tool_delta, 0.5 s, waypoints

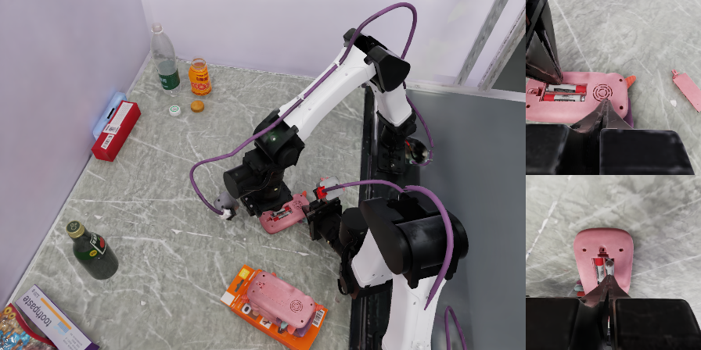R 35 804 488, -9 99 -5, -49 -1 87, 0. L 107 811 493, -48 21 85, 87 -2 50, 0. Camera 850, 1 81 59, 100 -1 0

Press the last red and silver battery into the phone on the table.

R498499519500501500500 L495499499500497501500
